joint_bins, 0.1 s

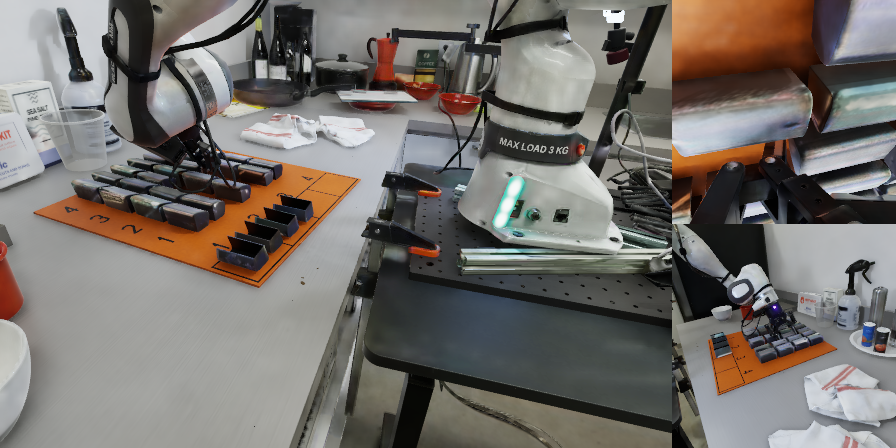R joints 55 66 -49 -113 54 161 73, 622 -58 24, 22 -40 -89, 96 -6 26, 73. Camera 94 594 350, 25 -83 -50, -95 -32 5

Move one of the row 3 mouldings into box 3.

127 129 125 132 123 118 130 214
